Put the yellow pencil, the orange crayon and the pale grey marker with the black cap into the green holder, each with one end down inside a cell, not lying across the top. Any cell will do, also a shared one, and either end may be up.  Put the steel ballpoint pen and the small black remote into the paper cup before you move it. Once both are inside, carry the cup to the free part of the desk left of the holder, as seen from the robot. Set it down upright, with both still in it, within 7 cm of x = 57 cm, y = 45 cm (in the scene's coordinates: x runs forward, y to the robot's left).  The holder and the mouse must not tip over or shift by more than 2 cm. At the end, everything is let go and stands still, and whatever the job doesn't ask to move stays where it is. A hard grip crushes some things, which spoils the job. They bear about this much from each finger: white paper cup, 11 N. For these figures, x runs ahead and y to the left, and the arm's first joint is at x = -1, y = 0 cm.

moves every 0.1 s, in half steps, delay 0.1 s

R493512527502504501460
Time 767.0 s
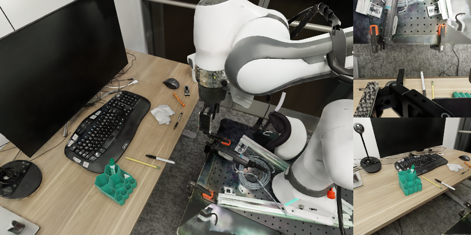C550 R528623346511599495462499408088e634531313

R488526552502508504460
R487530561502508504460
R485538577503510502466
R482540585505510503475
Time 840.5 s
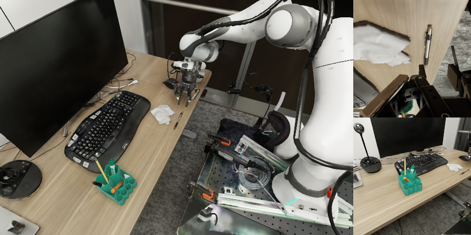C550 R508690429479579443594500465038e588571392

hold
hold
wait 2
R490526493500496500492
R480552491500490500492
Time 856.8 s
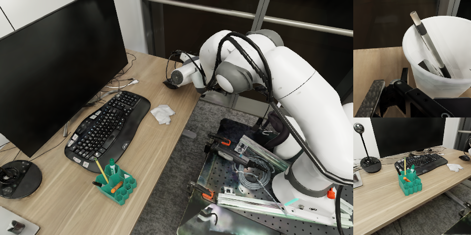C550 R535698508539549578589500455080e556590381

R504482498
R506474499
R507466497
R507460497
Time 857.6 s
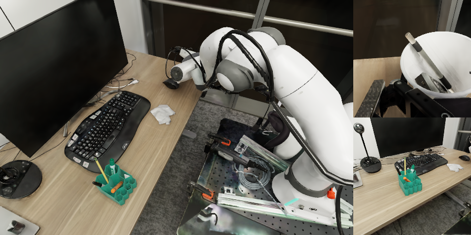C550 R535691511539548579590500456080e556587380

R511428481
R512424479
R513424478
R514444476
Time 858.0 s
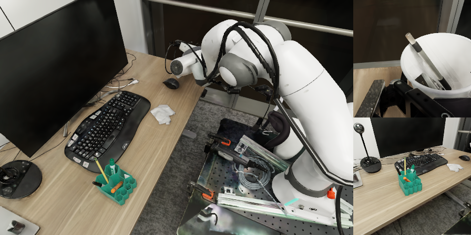C550 R534682511538548579590501456080e557582379

R517464475
R517482475
R516490477
R514492480
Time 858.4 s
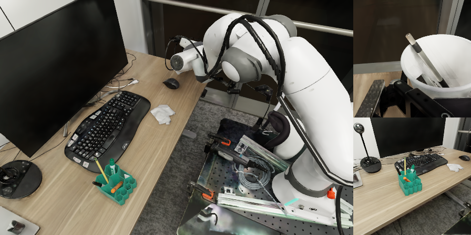C550 R534678511538548579590501456080e558578378

R511490481
R509488484
R506488487
R505492493
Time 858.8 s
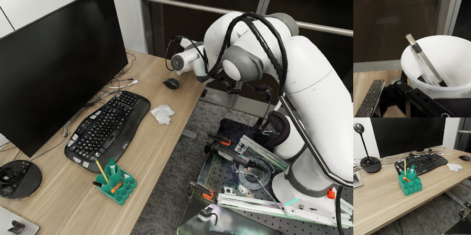C550 R536678509539549578590500456080e558577377

R502496497
hold
hold
R498504503
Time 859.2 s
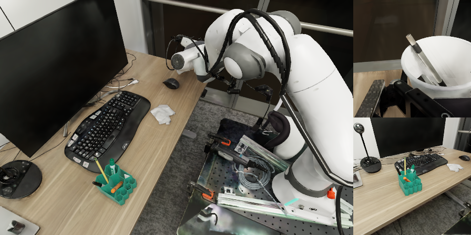C550 R536677508539549578589500455080e559575377

R499502504
R501502506
R501502506
R501502506
R498502506
R498502506
R497502505
R497502505
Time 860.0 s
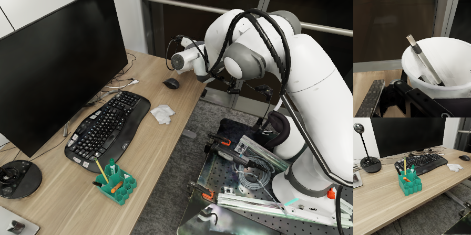C550 R537677508540549577589500455080e558575376

R480494479500492500500
R465486456500486500500
R464484450499486502500
R461478429499484504500
R463472416499484504500
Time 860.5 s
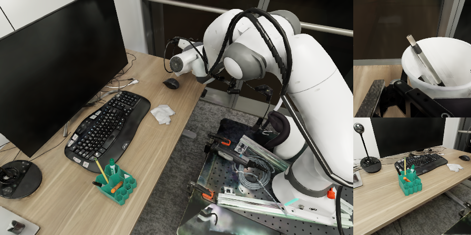C550 R531676504535548580592497461080e558572374

R463468406499482504500
R477474421498488506500
R478472419498486506500
R478472416498486506500
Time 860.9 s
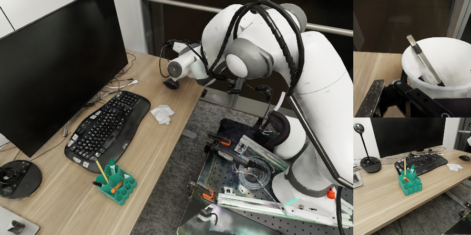C550 R523673494528548583595497469080e557566368

R473472408498482506500
R482476424498488506500
R481476419498488506500
R479474417498486506500
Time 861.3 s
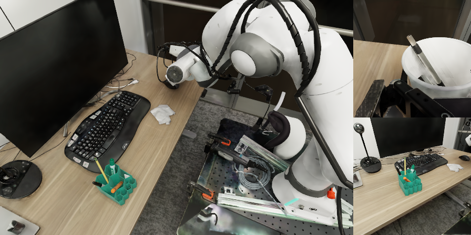C550 R518670484521548585597497478080e558560362

R473472408498484506500
R484476425497488508500
R483474423497488508500
R481474419498486506500
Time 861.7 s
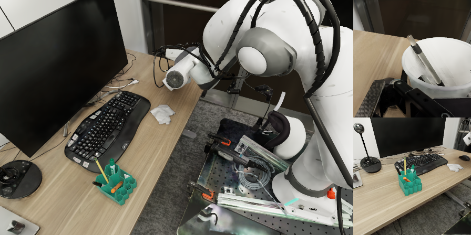C550 R512667475514548586599497486080e559555357

R475472410498484506500
R484478425498488506500
R482476421498488506500
R481474419498486506500
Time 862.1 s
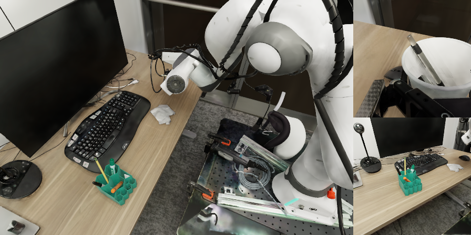C550 R506664465506548587600497495080e561550352

R477472411498484506500
R485476426498490506500
R483474423498490506500
R482474421498488506500
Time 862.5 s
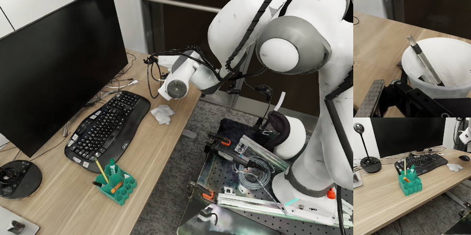C550 R500661455498549587600498503080e564546348

R476472412499484504500
R486476429499488504500
R485474426499490504500
R483474423499488504500
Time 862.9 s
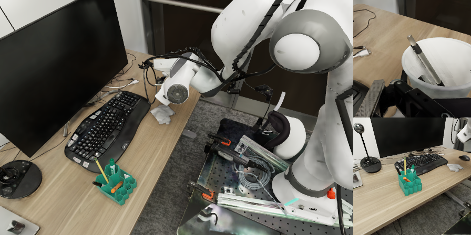C550 R494659445491550586599498512080e567543344

R477472414499486504500
R487476430499488504500
R487476428501488503500
R485476424501486503500
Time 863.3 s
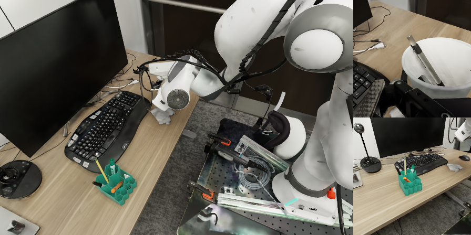C550 R488656435484550585598499520080e570540341

R479474415501484503500
R487478430501488503500
R486476429501488503500
R485476426499486502500
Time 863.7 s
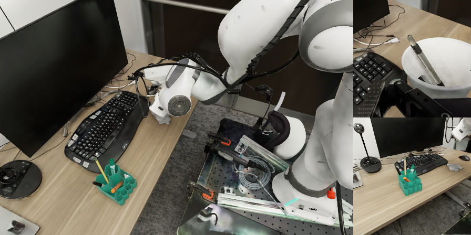C550 R483653424476549584596499528080e572538338

R479474417499484502500
R490478434500488500500
R487478430500486500500
R485478426500484500500
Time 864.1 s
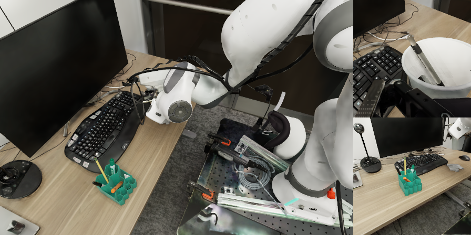C550 R477650414470549582594500535080e575536336

R479476417500482500500
R490480434500486500500
R486480432498486499500
R486478429498486499500
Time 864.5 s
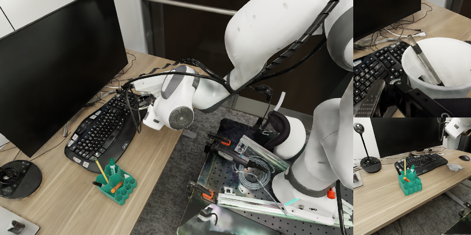C550 R472647404463549579590500543080e577535334

R481478419498482499500
R490484434498486499500
R487486430498486499500
R485486426498486499500
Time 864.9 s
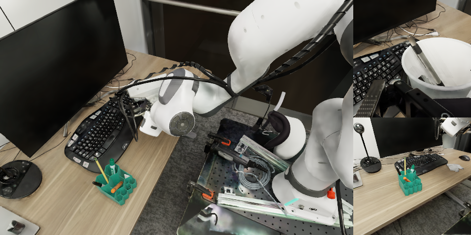C550 R467644394456549576586499550080e579534332

R479484417497482501500
R488488433497486501500
R486490432497486501500
R484494428497484498500
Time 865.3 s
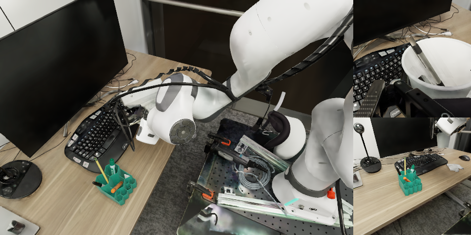C550 R462642384450548572582500557080e580533330

R478494416497482498500
R484496433497486498500
R479498429496484499500
R475500427496484499500
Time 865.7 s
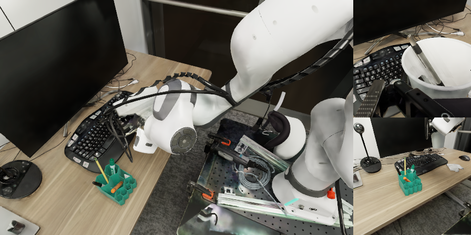C550 R458641373445548568577499563080e580533328

R468500417496480499500
R474500433496484499500
R469506432496482499500
R467512428497482498500
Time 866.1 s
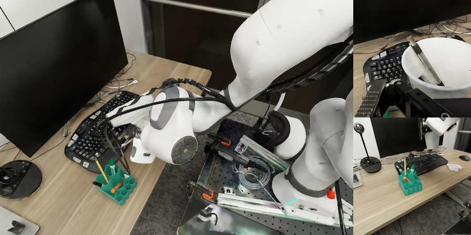C550 R453639363439548564572499569080e580533326

R459516418497480498500
R467518436497484498500
R462526432497484498500
R460530428495482497500
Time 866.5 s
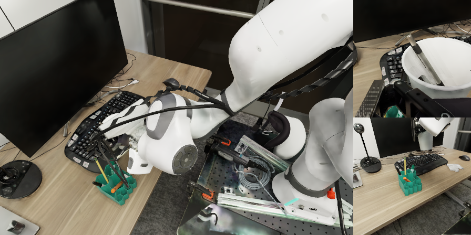C550 R449639353435548559567499574080e579533325

R455534418495480497500
R462530435494484498500
R461536434496484499500
R460540431496482499500
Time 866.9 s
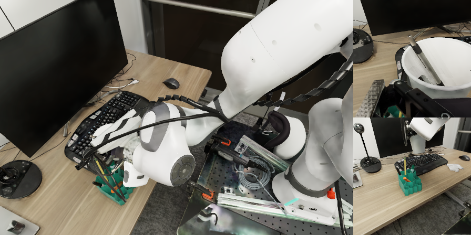C550 R444641342430548553559498580080e574535323

R457544419494480498500
R465540434493486500500
R464544433493486500500
R461550429493484500500
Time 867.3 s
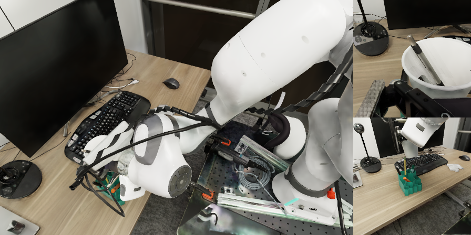C550 R439644333426548547553497585080e571537322

R457556421493482500500
R466550437491486499500
R465554434491486499500
R464558433491484499500
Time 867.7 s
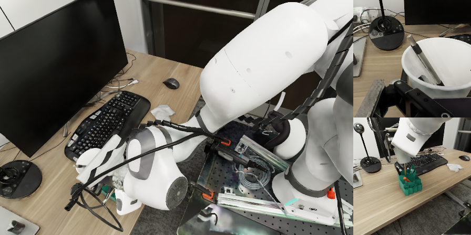C550 R434650323422548541545497589080e565541320

R460564424491482499500
R469556439491486499500
R467560438491486499500
R465564434491484499500
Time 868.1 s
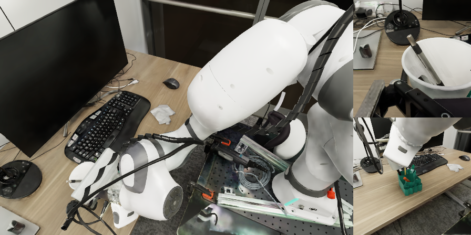C550 R429655314419548534537497593080e559545319

R462570425491480499500
R471560441492486497500
R471568441492486497500
R468572437492484497500
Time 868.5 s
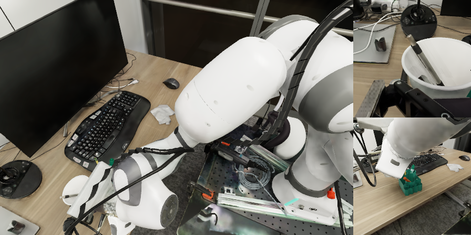C550 R425662305417548527529497596080e553550317

R466580430492480497500
R474568446492486497500
R476576447492486497500
R474582446492484497500
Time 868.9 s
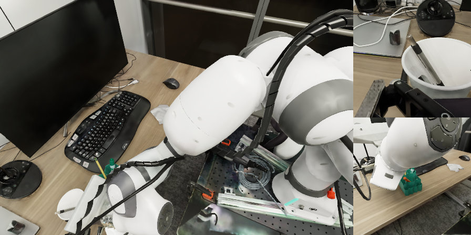C550 R421668298415548521522497598080e549556316

R478580448492484497500
R480590452493484495500
R482596459493484495500
R487592469493488495500
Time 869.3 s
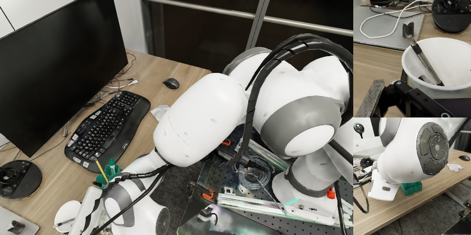C550 R418678291413547513513497599080e543564315

R493586478492494494500
R501572488492498494500
R506560492493498495500
R512552494492500497500
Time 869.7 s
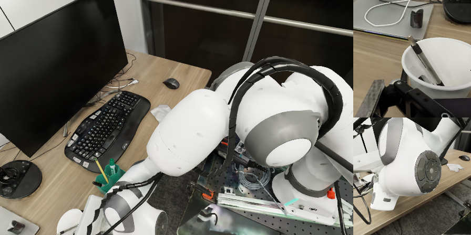C550 R417687289413548510510497599080e539570314

R515548496494500498500
R517546497494502498500
R518548498
R520550499494502498500
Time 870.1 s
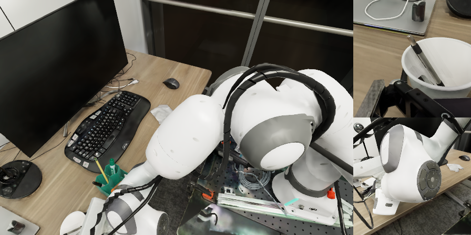C550 R418691288413548509509498600080e538572314

R523552499
R520544499
R517534500
R516526501495502497508
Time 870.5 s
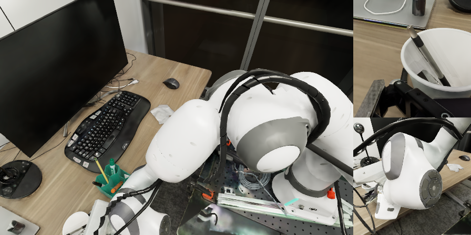C550 R419695288413548509509498600080e537574314

R513522502497502498508
R513520502497502498506
R513520502
R510514502
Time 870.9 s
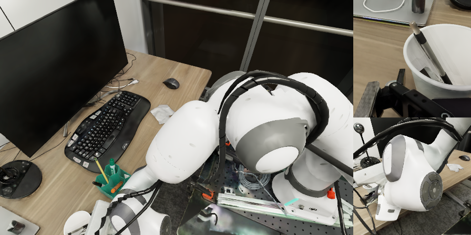C550 R420697288413549509510499600088e537574314

R506508502
hold
hold
hold
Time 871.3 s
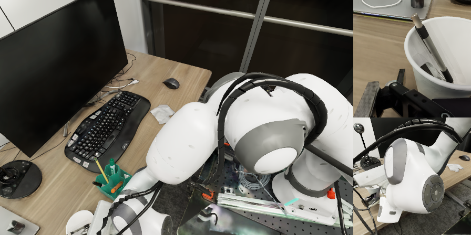C550 R420698288414550509510500599088e537575314

hold
R522494496
R545490495
R571472493
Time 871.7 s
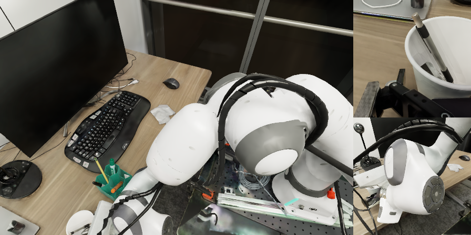C550 R422699288413549509510500599088e538573313

R588450493
R587418494
R583394497
R562410502
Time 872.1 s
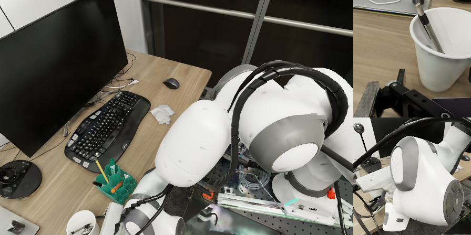C550 R430695286413549509510500600088e541568312

R544436506
R530466509
R520488506
R514496505
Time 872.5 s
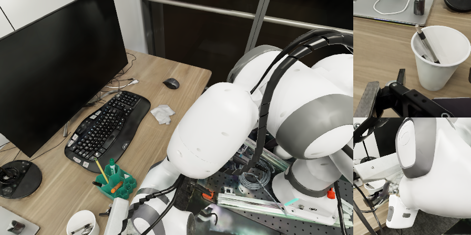C550 R435686286413548508508500600088e547559312

R509496504
R503494502
R500494500
R499494502
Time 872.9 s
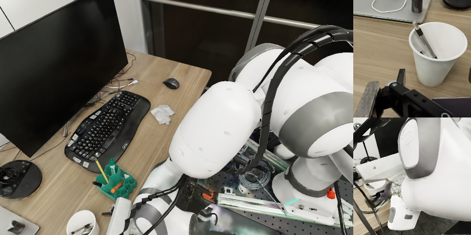C550 R437686286413549509510500599088e547558312

R498498503
hold
hold
hold
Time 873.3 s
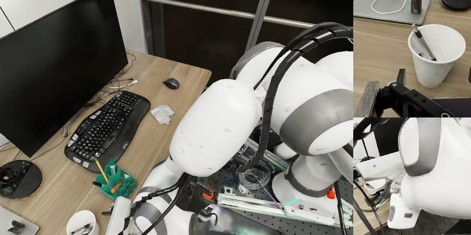C550 R437685287413549509510500599088e548557313

hold
hold
hold
hold
